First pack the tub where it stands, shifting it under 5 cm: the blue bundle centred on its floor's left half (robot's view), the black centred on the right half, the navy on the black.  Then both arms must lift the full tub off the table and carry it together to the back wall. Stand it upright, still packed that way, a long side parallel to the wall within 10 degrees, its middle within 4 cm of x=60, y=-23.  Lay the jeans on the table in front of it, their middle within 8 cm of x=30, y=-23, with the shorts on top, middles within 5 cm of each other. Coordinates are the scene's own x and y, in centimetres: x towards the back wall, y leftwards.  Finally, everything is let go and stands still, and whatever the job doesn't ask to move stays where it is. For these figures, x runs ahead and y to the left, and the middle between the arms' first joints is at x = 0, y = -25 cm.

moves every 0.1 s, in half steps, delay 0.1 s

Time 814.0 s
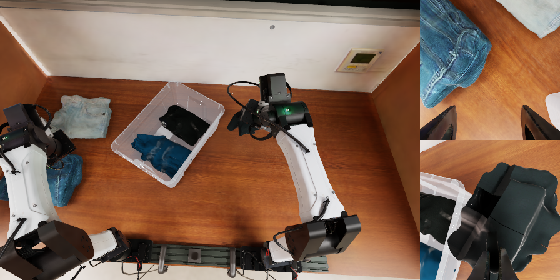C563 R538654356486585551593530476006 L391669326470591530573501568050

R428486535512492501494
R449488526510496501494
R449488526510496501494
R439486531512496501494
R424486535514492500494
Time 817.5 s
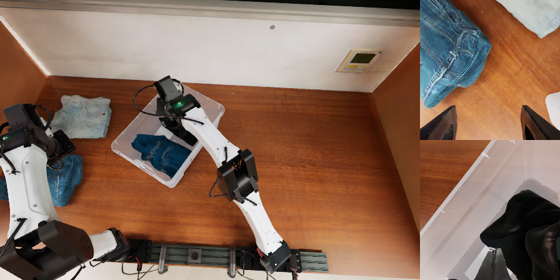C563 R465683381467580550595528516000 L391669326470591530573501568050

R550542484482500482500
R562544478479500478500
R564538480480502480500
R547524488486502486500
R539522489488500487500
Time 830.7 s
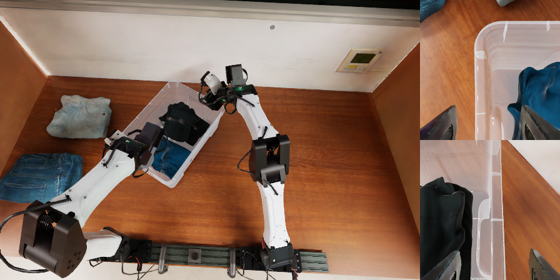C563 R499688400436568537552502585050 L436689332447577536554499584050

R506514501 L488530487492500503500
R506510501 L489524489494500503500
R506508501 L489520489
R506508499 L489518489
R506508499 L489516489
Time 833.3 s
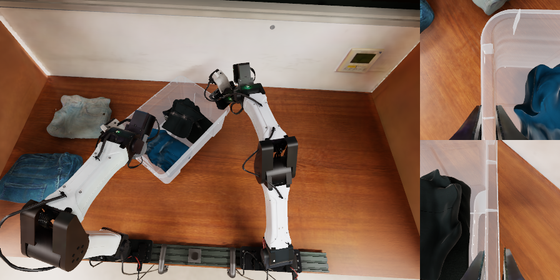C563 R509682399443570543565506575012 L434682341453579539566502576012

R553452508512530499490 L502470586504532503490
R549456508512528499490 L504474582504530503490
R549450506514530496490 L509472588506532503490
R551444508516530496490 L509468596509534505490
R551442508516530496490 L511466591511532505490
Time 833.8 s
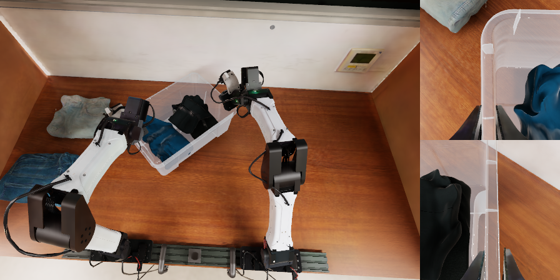C563 R519684398453572551578507562012 L434684355461580545578503563012

R551444508516530496490 L513466593511532505490
R549448504514532496490 L513464595509534505490
R545450505514530496490 L513464593509532505490
R545448505516530496490 L518464597511534505490
R545448505516532496490 L522462600513534505490
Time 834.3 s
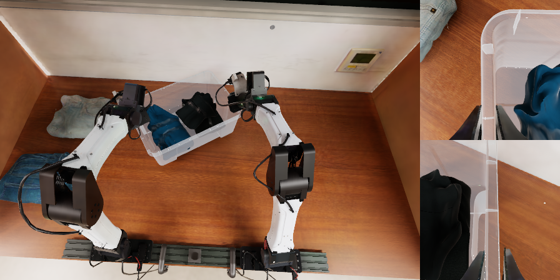C563 R526684397463572558587506548012 L435685368470581550587502548012

R545446505516530496490 L524462598513534505490
R543446505515530494490 L526460600513534505490
R541448505515532494490 L528460601513534505490
R539448503515530494490 L528458599515534504490
R536450502515530494490 L530458597513532505490
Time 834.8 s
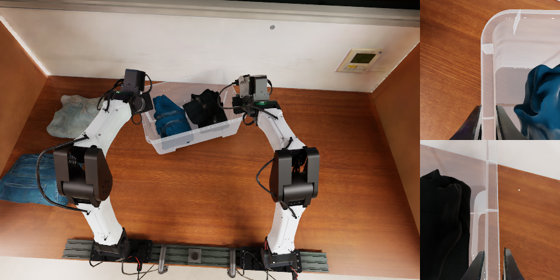C563 R535684395477573565596505529012 L440687387483581556596500529012

R534452500515532494490 L532456597513534505490
R531452502515530494490 L532456597515532504490
R529454503515530492490 L534460595515532504490
R527458503515530492490 L534462595515532504490
R523458503515528492490 L531462589515530504490
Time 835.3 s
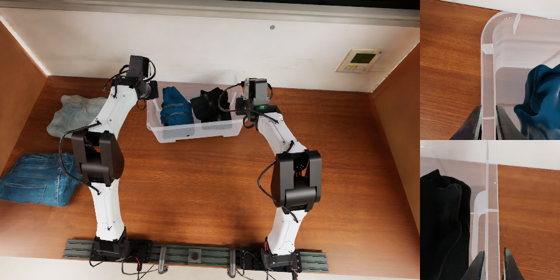C563 R540686393490573568599504509012 L446688403494582558600500510012

R519470506515522492490 L527474573514524502490
R515478508515518490490 L521480558516520502490
R511478509513512490490 L515478544514514502490
R509480511513508492490 L510480533515510504490
R509488511511506493490 L509488523513508505490
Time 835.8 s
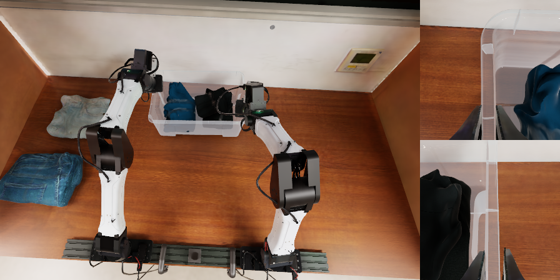C563 R542688392498572570600504500012 L449692412501581559600499500012

R509494509509504491490 L506496517511506505490
R509496509507504491490 L506498513509504505490
R507500507507502491490 L503504508507504505490
R507504507505502491490 L501508506505502505490
R505510505503502492490 L500514502503502506490
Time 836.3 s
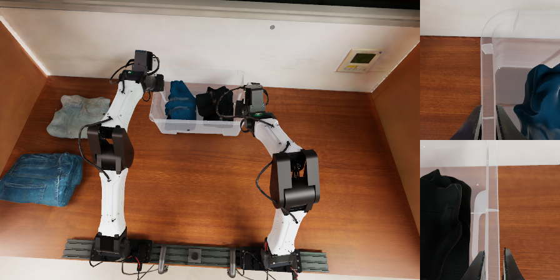C563 R543689393499569572600503498012 L450692414503578563600498497012

R505512505503500492490 L500518500501502506490
R505512505501500492490 L500518500501502506490
R505510505501500492490 L498516498
R505508505501500492490 L498516498
R505508505501500492490 L498516498499500506490
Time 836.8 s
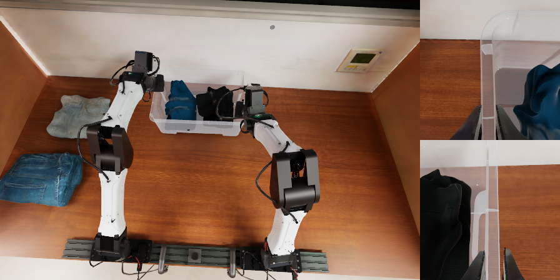C563 R543690393499569572600504498012 L450692415503577564600498497012

R505508505501500492490 L498516498499500506490
R505508505501500492490 L498516498499500506490
R505508505501500492490 L498518498499500506490
R505508505501500492490 L498516498499500506490
R505506505501500492490 L498518498497500506490
R504508503499500492490 L498516498497500506490
R504506503499500492490 L498516498497500506490
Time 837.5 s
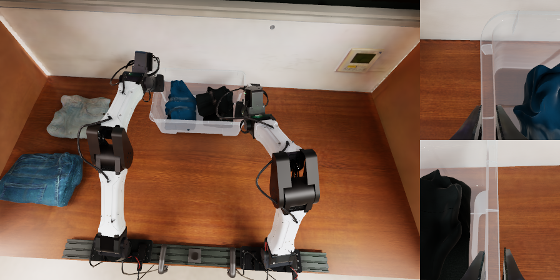C563 R543690393499568573600503498012 L450692415503577564600498497012

R504506502499500492490 L498516498
R504506502499500492490 L496516498
R504504502499500494490 L494516499
R504504502499502494490 L494516499
R504504502 L494516499
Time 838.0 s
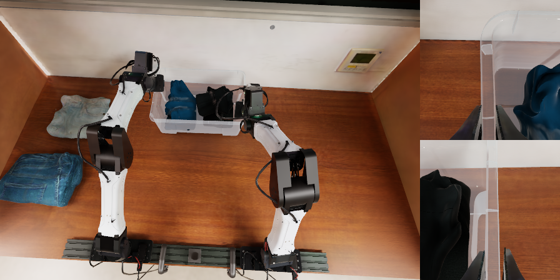C563 R543690394500568573600503498012 L450692415503577564600499497012

R504504502 L494514499
R504504502 L494514499
R504504500 L494514499
R504504500 L492514499
R504500500 L494506499
R504494500 L494498499
R504494500498500498514 L494496501498500504514
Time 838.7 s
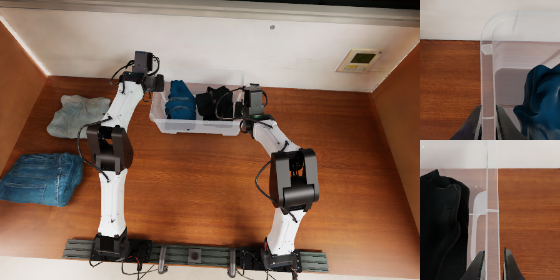C563 R543690394501568574600501498012 L450692415503577564600499497012

R504494500498500500512 L494496501500500504513
R504494500498502504508 L498494502502500502510
R494498497498500514500 L509472507507498491500
R490500497498498520500 L509464507508498487500
R490500497497498523500 L511464509508496487500
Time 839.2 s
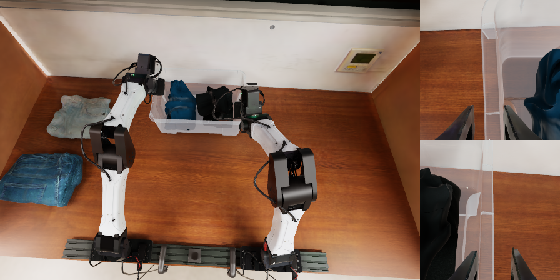C563 R544689394508567574599490498024 L448697414498580560600507495024

R488476481497498523500 L509440493508496487500
R486452465499498522500 L509416477508498487500
R485410443502498520500 L508378453509500489500
R485368425506496517500 L507336437511500489500
R485388441510496515518 L507348457515500490518
